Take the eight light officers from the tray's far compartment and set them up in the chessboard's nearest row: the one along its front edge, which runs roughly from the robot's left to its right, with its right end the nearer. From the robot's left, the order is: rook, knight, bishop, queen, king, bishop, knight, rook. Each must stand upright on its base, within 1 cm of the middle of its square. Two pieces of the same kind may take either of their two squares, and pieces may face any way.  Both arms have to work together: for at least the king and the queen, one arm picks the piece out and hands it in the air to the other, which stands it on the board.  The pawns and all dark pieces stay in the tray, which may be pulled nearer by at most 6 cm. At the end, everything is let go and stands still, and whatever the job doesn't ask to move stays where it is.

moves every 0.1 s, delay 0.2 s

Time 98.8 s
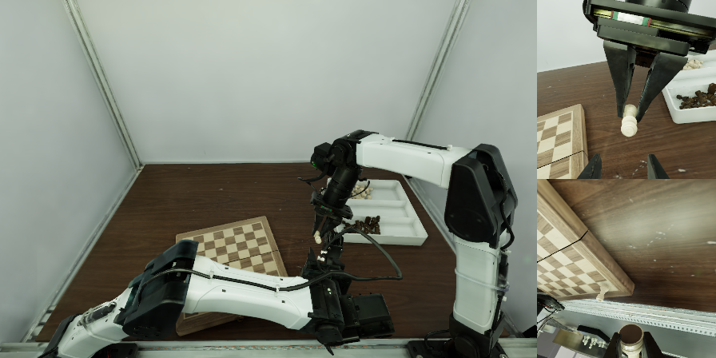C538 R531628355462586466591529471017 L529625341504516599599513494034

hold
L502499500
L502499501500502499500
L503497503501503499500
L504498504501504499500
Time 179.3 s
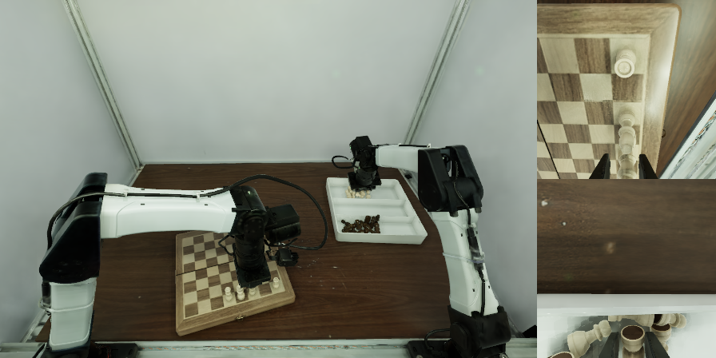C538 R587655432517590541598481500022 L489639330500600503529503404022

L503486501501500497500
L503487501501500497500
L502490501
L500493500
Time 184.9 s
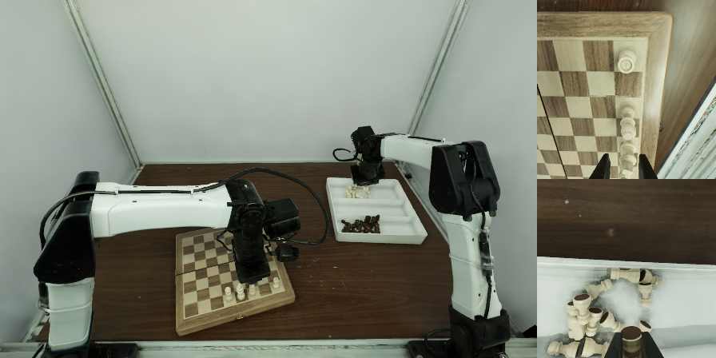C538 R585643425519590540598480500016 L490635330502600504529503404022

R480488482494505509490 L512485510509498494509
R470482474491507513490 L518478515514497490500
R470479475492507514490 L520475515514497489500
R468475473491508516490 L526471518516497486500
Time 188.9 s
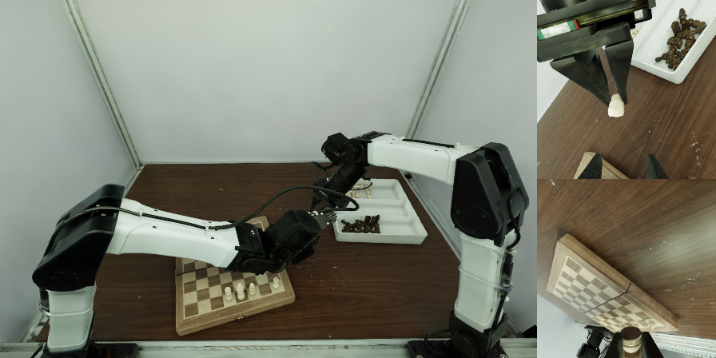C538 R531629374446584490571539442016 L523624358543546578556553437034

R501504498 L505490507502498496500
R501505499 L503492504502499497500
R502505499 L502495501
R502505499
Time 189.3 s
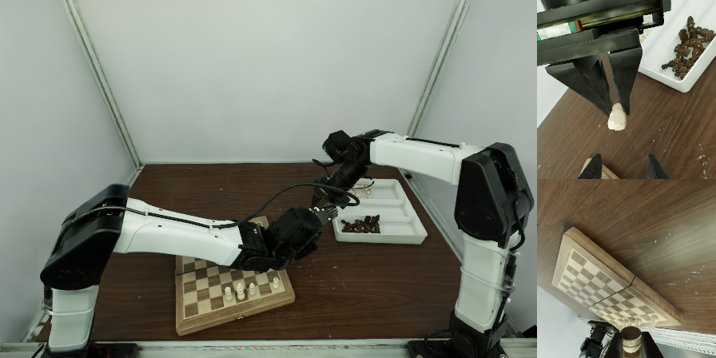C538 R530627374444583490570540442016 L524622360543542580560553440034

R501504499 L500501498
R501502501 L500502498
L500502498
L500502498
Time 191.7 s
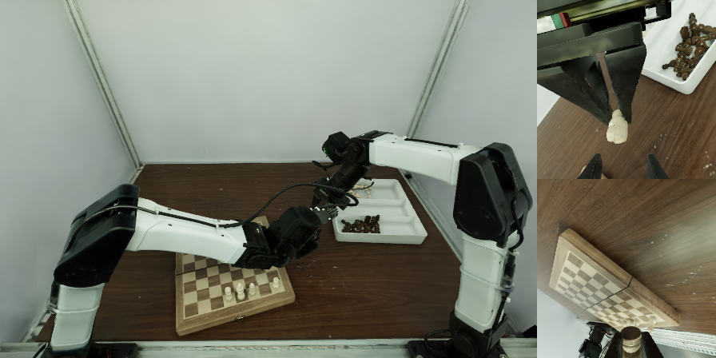C538 R530628373445583490571539441016 L525626363544543579558553439034

L509493510501501495500
L508495510501501496500
L507495509500501496500
L506493508500501496500
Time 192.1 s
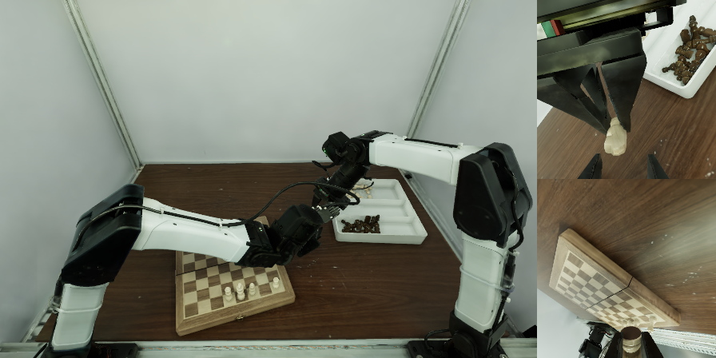C538 R530628373445583490571539441016 L527626365544543579558553439034

L505492506500501496500
L504493505501501496500
L504493505501501496500
L504493505501501496500
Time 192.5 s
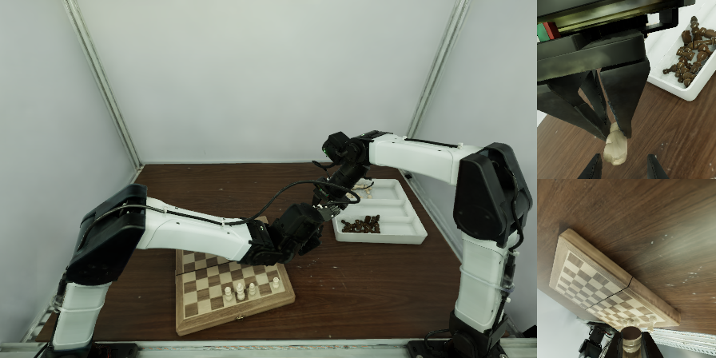C538 R530628373445583490571539441016 L527626366545543579558553438034

L503494504500501496500
L502496503
L502497501
L501498500
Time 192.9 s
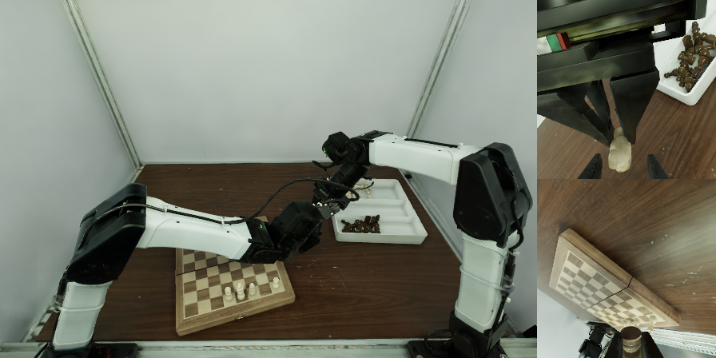C538 R530628373445583490571539441016 L528625367546541579559552438034

hold
hold
hold
hold
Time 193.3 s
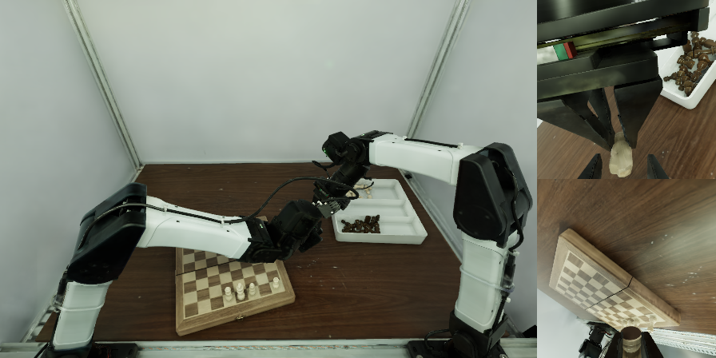C538 R530628373445583490571539441016 L528625367547541578560551438034

L500500499500499501473
L500500499500499501473
L499500499500499501483
L501501498500500501494
L501501498500500501494
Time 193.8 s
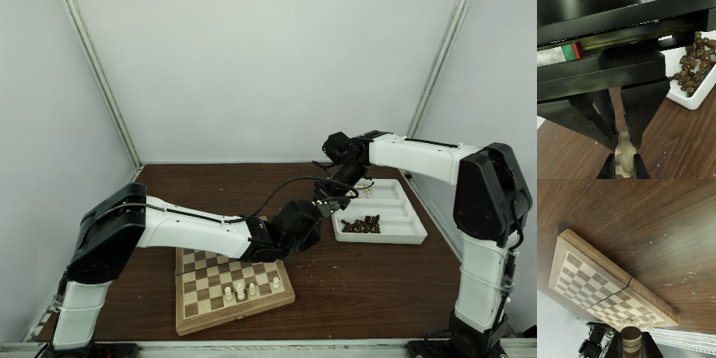C538 R531628373446583489571539441016 L528624368546540579560551439014

L501501498500501501494
hold
hold
hold
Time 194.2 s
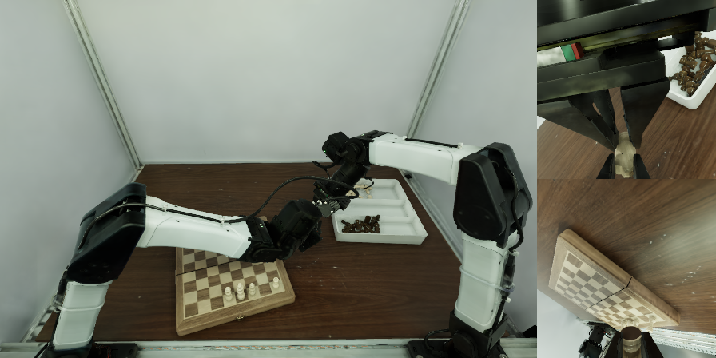C538 R531628373446583489571539441016 L528624368546540579560551439014

hold
R500499500500500500514
R500499500500499500511
R503494502500499500509 L499499497
R507490502 L498497494
R518490509502496497507 L491489488498500501490
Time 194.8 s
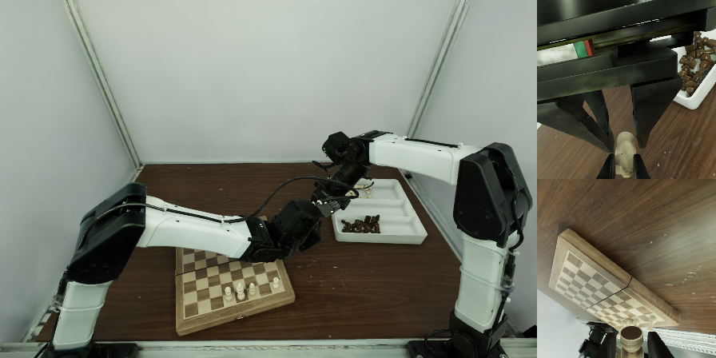C538 R530628373445583490571539441026 L528624368546540579560551439014

R527492516504493494507 L484481481496500501490
R534499525506491491505 L474477474492500502490
R538509528507488488500 L466471471489499501490
R538516525506486487500 L460475471487499502490
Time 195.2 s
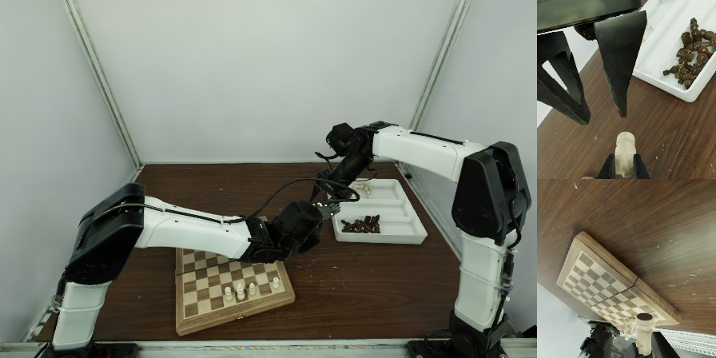C538 R533623379446584493572542445032 L527625366545544578558552437014

R537519524506485486500 L455490471484498504490
R537517524507485486500 L451507468482499507490
R537515525508485486500 L449517466480499509490
R529511516506488489500 L459516472484499507490
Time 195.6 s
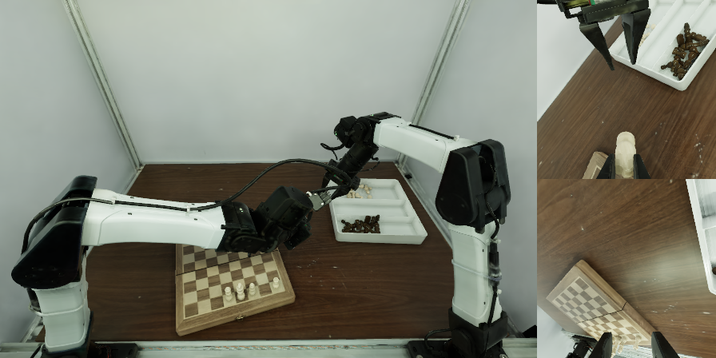C538 R542625390454589496580540455032 L518614359545551573558546433014

R529512517505488489500 L460513472484499506490
R530512518505487488500 L458512471483499505490
R533513526507486488500 L452513467481499506490
R529513518505489489500 L459509473485498505490
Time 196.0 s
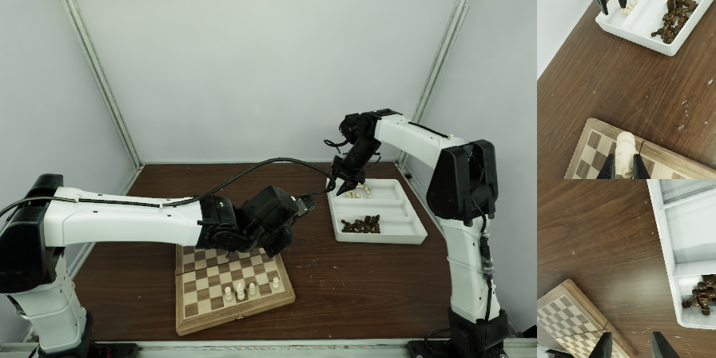C538 R550627398462592500587536467032 L508617352541564565555539426014

R531514517505489489500 L459508474485498505490
R530512519505488488500 L456512473484498506490
R532512527507486488500 L449516469481498508490
R528512521505489489500 L457513474485498507490
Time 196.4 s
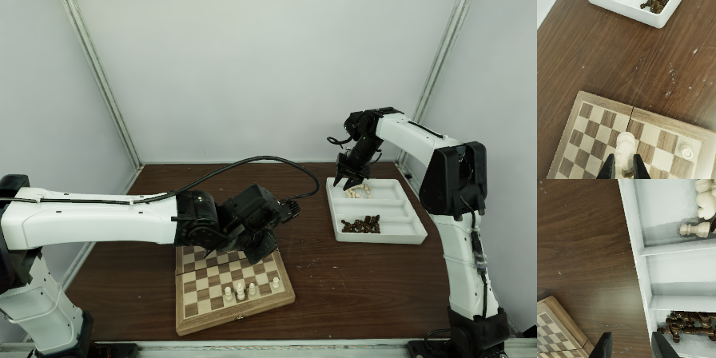C538 R557629407469595505592531477032 L499617345539573556553531421014

R531514518504489489500 L457511474485498506490
R531513519505488488500 L454514474484497507490
R532511526507487488500 L447517471481497509490
R527511520505489489500 L455513477484497507490
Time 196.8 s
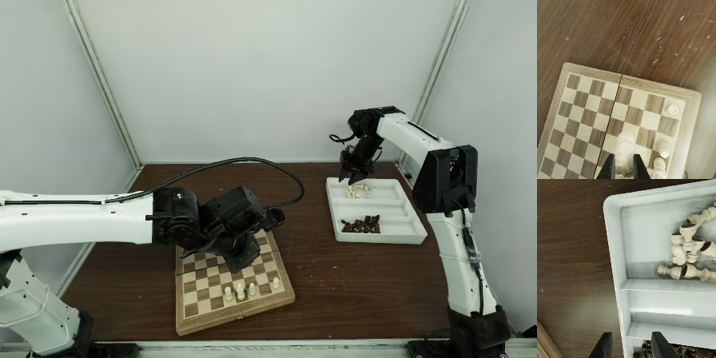C538 R564632415475596510596526488032 L489619338536582545551523417014

R526515516503490490500 L455514476484497507490
R523516513502491490500 L454517474483497508490
R522516516503490490500 L448520470481497509490
R519514512502493492500 L457516476485497508490
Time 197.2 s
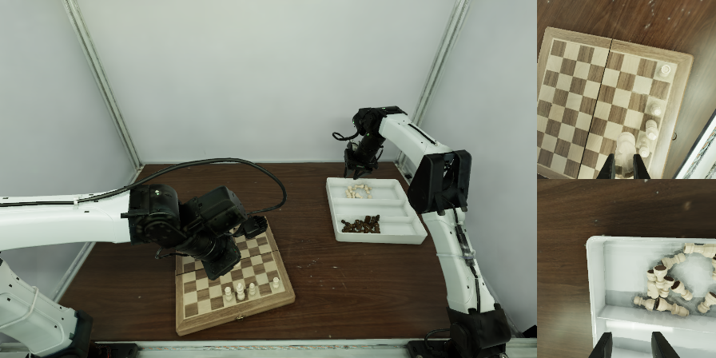C538 R570634424481597516598519499032 L479620332532589534551514415014

R516515507501494493500 L460520477486498507490
R511515502499496495500 L464524478487498507490
R508514503500497496500 L464528479487498507490
R506514502499497496500 L470522483490498506490
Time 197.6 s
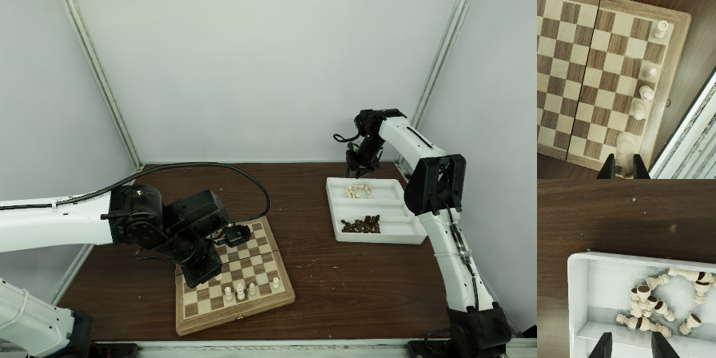C538 R574637428485597519599514505032 L470623326528593523551506414014

R506515501498498496500 L479519488493498504490
R506514499498499496500 L484519491495498503490
R506511499499499497500 L485521493496498503490
R505507499 L488519495497498502490
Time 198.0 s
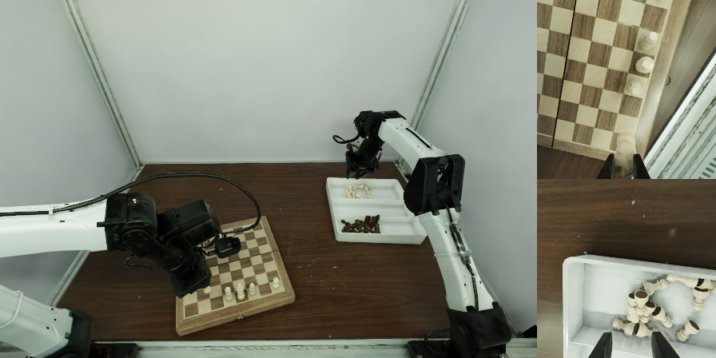C538 R574639429486597519599513507032 L464628322524596516551502414014

R505505499 L491516497497497501490
R505499500 L492512498498497500490
R505498500 L493513498498497500490
R505498499 L492514497498498500490
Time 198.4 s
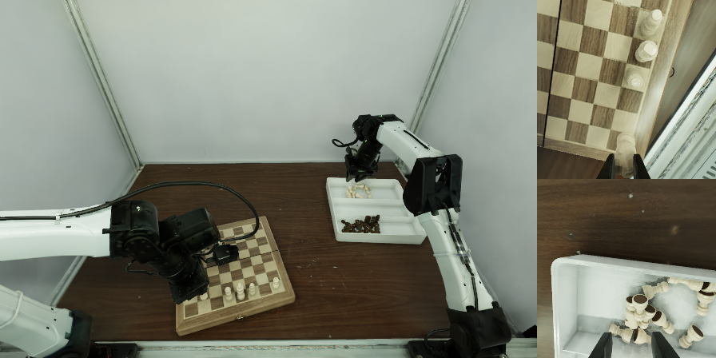C538 R575642429486597518599513507032 L463632321522597514551501414014

R504497499 L492515497498498501490
R503495499 L492512498498498501490
R502493500 L493509498
R500493500 L492508498
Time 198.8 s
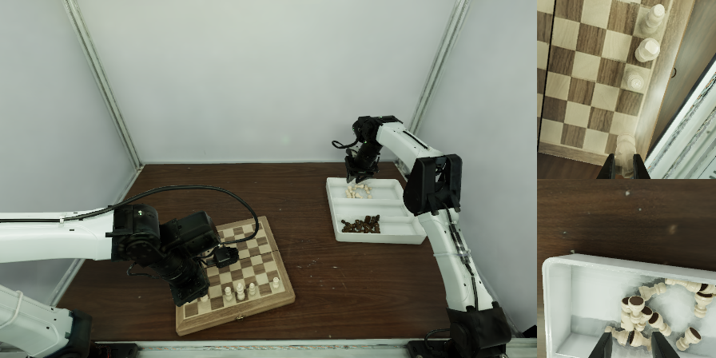C538 R575643429488598517599511507032 L463635321522597514551500414014

R500493500 L491508497498498501490
R499493500 L491508497498498501490
R499494500 L491508497498498502490
R499496499 L492506498
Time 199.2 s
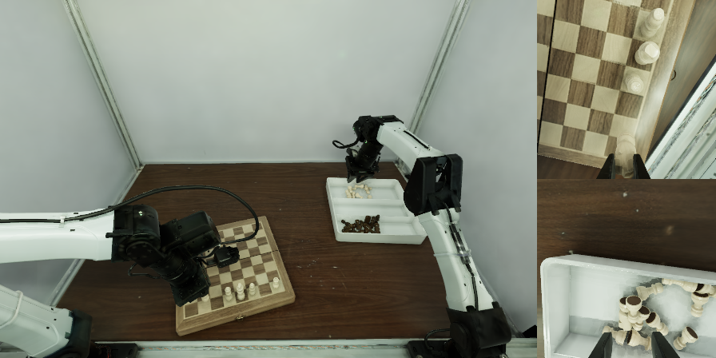C538 R576642429488598518599511508032 L463635321523596514551500414014

R499498499 L496502499
L497501499
hold
R500502499
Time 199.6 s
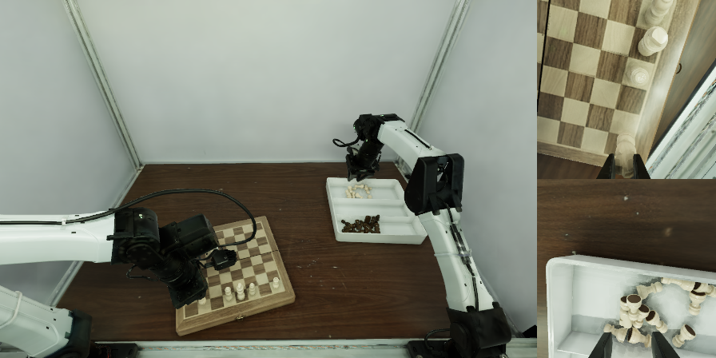C538 R576641429488598519599511508032 L461637321521597513552500414014

R500503499
R500502499
R500502499
R500502499
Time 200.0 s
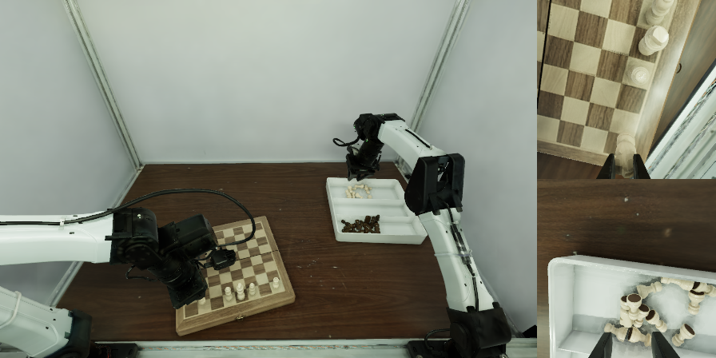C538 R576641429488598519599511508032 L461637321521597513552500415014

R500502499
R500502499
R499502499
R499502499
R499502499
R500502499
R500502500
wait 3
R500503500 L500502500501500500490
R501504500 L500504501
R502508500 L501508501503500500490
R502508502 L503511503504500499490
R501507506 L505512503504500499490
R500504510504500501500 L506512504504500498490
R499502512505500501500 L508509505503500498490
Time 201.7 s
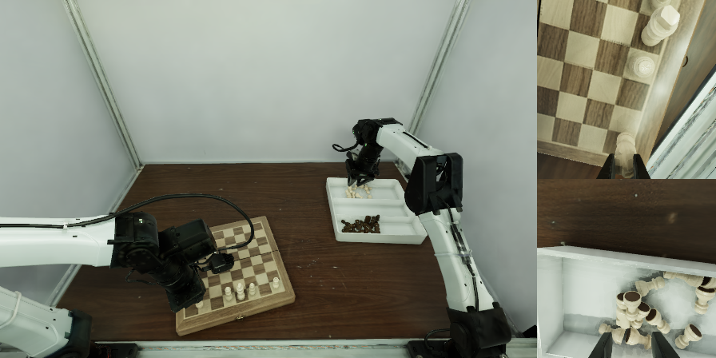C538 R576646427489598514599510507032 L459640320519597512553500415014

R499504512505500501500 L508509504503500498490
R500505510504500500500 L508505504503500498490
R500508508 L507504503503500498490
R500509507 L507502503503500499490
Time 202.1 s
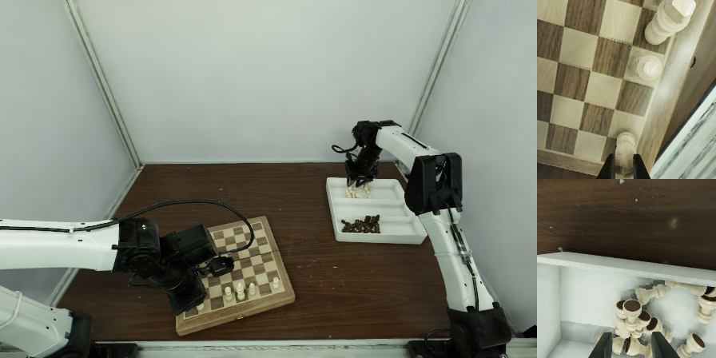C538 R576647428489598516599510507032 L459643320520597513553500415014

R499510507 L506501503
R499512506 L505501503
R498512507 L505500503
R498513506 L505500503
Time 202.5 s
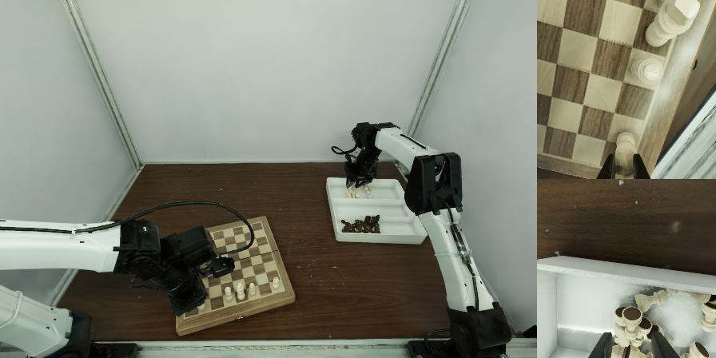C538 R576649429488598517599511507032 L460644321520597513553500415014

R498512505 L505500502
R498512505 L504500502
R499512504 L503499501
R499512503 L502499501
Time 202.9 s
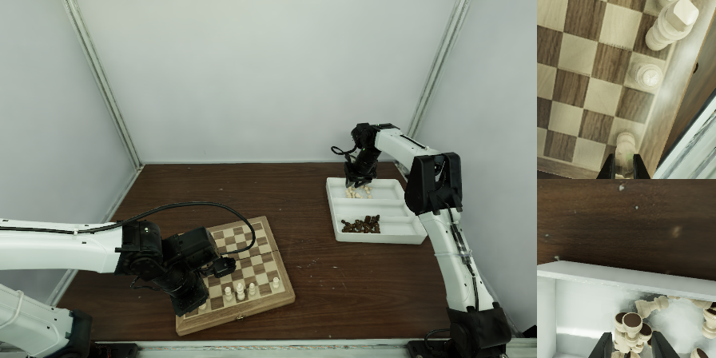C538 R576649430488598518599511508032 L460644321520597515553502415014

R499512503
R499512502
R499511503
R499512502
R499511501
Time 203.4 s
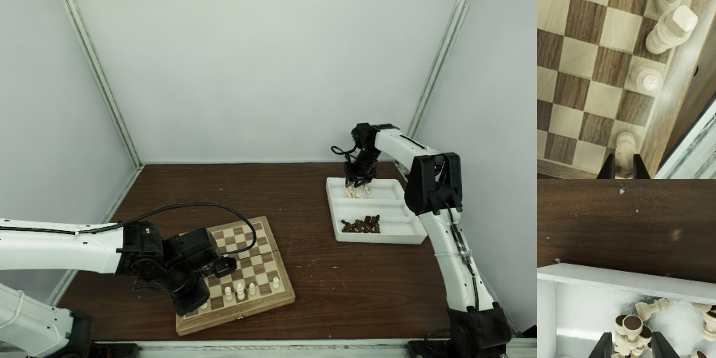C538 R576650430488598519599511508032 L461644321521597516553502415014

R499510500
R500508499
R501505499
hold
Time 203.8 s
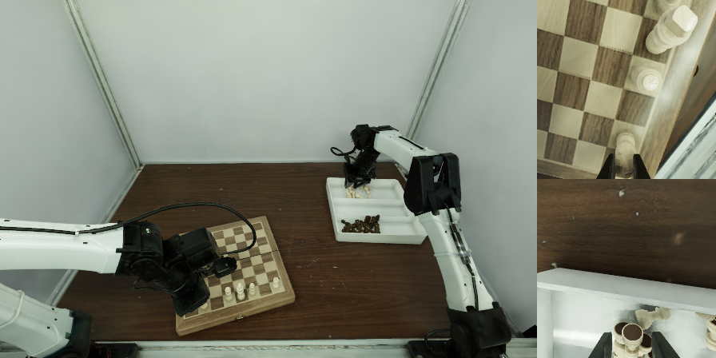C538 R576651431488597519599511508032 L461644321521597516553502415014

hold
hold
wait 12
R500499500500500500476 L499500500500500500514
R500499500500500500476 L499500500500500500511
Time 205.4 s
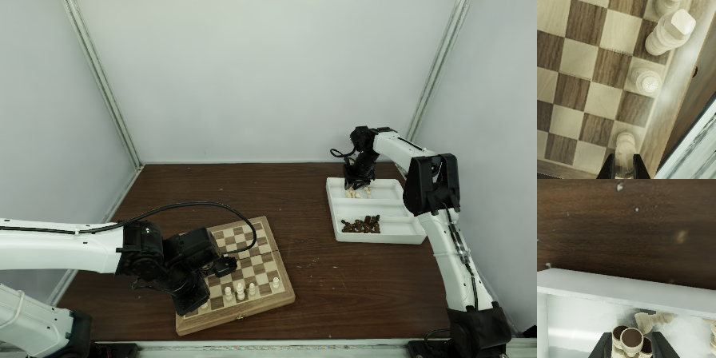C538 R576653431488598518599511508032 L461644321521597516553502415014

R500498500500500500485 L499500500500500500510
R500499499500500500495
R500499500500500500495
R500499500500500500495
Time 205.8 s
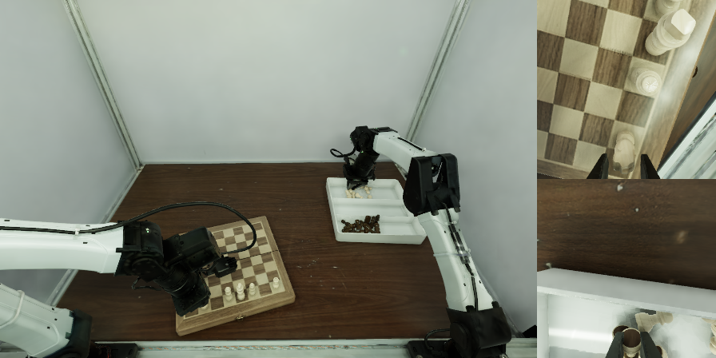C538 R576653431488598518599511508014 L461644321521597516553502415024

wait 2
L499499500
L499497500
R500497500 L499490500
R500495500 L500483500
R500489500 L500475500
R500484500 L499472500
R501480498 L497479498
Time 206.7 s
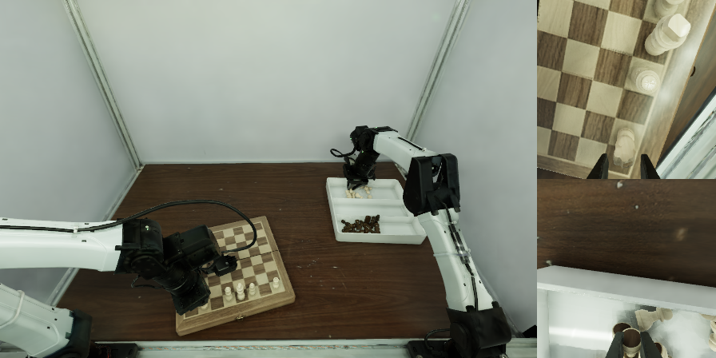C538 R576652430488598517599511508014 L461642321521597516553502415024

R502480495 L495488498
R502482494 L495495498
R503481495 L496497498
R503481496 L498497499
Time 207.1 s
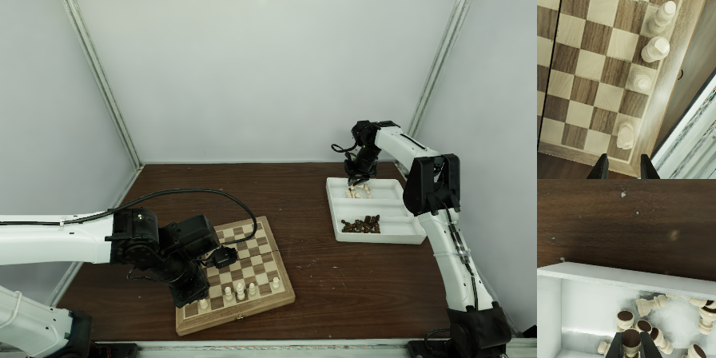C538 R576647430488598518599511508014 L462636322521596516553502415024

R503483496 L499497499
R503483497 L500497500
R503479498 L500497500
R503478500503500501490 L500497500
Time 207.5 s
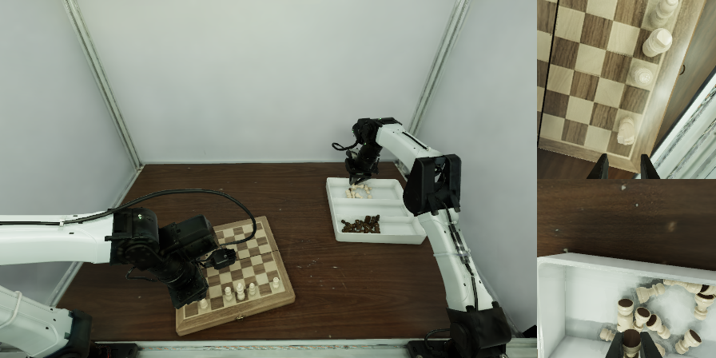C538 R576645428488598515599510507014 L461636321520597515553502415024

R503480500503500501490 L500498500
R504479500503500501490
R503480501504500501490
R503481502504500501490
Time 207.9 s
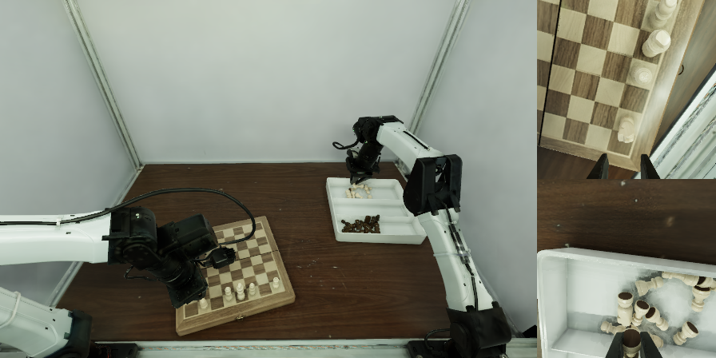C538 R576643427489598514599510507014 L461635321521597516553502415024

R502482502504500501490
R502482502504500501490
R502482502504500501490
R502482503504500501490
R502483502504500501490
R501484502504499500490
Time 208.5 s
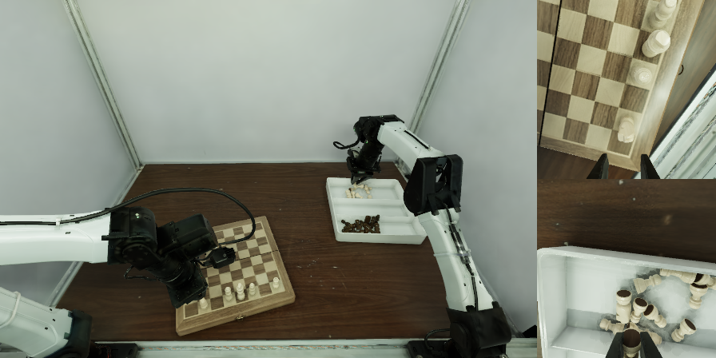C538 R577643427489598514599510507014 L461635321521597516553502415024

R500489502503499500490
R499497501
R499505500
R499508500
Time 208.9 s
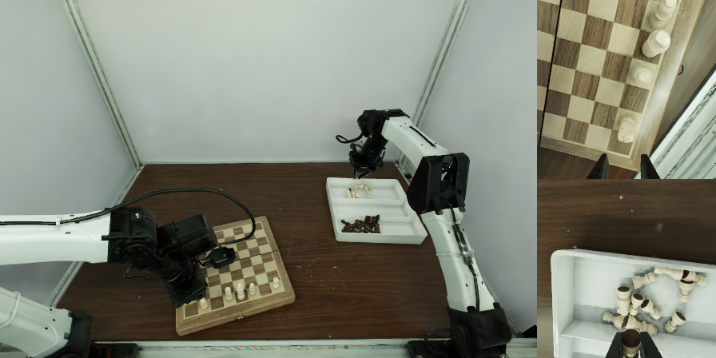C538 R578637428488598519599511507014 L461635321521597516553502415024

R499508500
R499508500
R499508500
R499508500
